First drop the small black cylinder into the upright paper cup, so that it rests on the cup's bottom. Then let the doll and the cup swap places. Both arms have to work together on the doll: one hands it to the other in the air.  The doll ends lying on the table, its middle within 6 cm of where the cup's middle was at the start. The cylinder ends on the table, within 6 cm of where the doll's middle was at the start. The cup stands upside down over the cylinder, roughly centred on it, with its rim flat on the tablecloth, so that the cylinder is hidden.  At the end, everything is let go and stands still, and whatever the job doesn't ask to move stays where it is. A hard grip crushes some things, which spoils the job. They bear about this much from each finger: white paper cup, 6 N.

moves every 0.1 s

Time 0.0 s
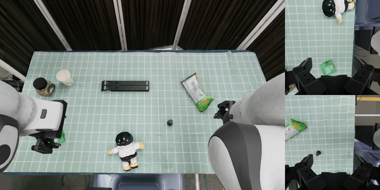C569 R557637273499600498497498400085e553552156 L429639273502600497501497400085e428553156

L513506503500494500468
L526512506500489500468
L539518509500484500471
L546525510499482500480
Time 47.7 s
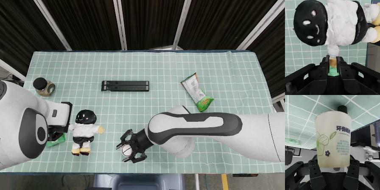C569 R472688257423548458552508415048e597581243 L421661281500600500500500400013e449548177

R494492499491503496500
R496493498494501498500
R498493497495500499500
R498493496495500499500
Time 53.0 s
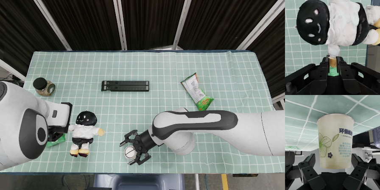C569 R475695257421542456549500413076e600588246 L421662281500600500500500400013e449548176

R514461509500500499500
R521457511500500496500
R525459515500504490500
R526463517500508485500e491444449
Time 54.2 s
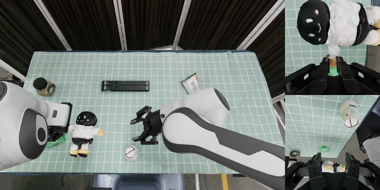C569 R486658278429570488514498401052e593556206 L421662281500600500500500400013e449548176

R481480511501516479500 L508500500
R477485508501513482500 L514500500
R478489507501511484500 L518500500
R485494507500507488500 L514499500
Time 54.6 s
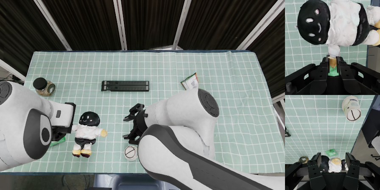C569 R480653278439579498501498400052e583550200 L424662281501600500498500400013e449548176

R488494508500506490500 L512499499
R490494509500506491500 L510498499
R490493509501506492500 L510498499500497501490
R489493508501505492500 L509498498500497501490
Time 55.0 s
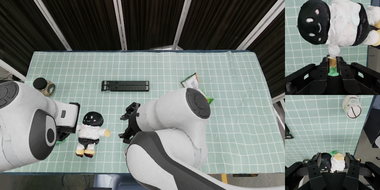C569 R477651279443583501496498400052e579548198 L427662281501600500497500400013e450549175

R489494507501504493500 L509498498500497501490
R489495507501504493500 L508498498
R489495507501504493500 L507499498
R489495507501504493500 L507499498
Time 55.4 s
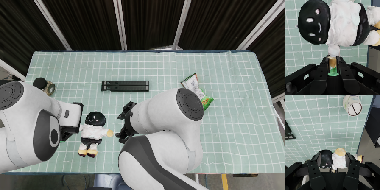C569 R474649280446584503493499400052e576547198 L430662281501600500498500400012e450549175

R492496506501503494500 L505499498
R494497506501502495500 L503499498
R496499506500501496500 L502498498
R497499505500501497500 L501498498
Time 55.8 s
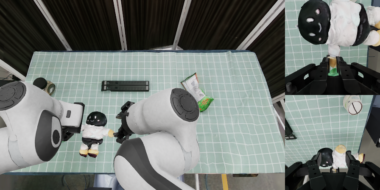C569 R473649280448585504492500400052e574547197 L431662281501600500498501400012e450549174

R497499505500501497500 L501499498
R497499505500501497500 L500499498
R497499504500501497500 L500499498
R497499502 L500500498
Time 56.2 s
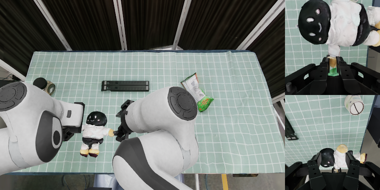C569 R473648281450586505490501400052e573547197 L431662281500600501500501400012e450549174

R497500500
R498500498
R499500497
R500499497
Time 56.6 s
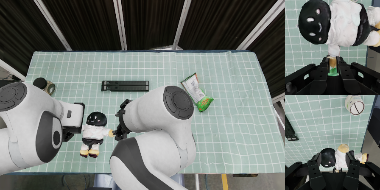C569 R473649281451587505490500400052e572546198 L431662281500600500500500400012e450549174

R500499498
hold
hold
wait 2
R499502489500506502500
